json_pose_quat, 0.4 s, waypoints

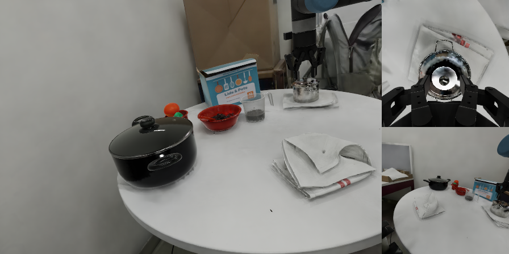R 666 -399 110, 0 0 -100, -66 -75 0, 48. Camera 225 455 365, 76 -52 -38, -62 -75 -22
{"arm": {"position": [0.666, -0.399, 0.110], "rotation": [0.001, 0.936, -0.351, 0.001], "gripper": 0.048}}

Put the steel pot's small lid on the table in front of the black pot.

{"arm": {"position": [0.666, -0.397, 0.110], "rotation": [0.000, 0.936, -0.351, 0.000], "gripper": 0.008}}
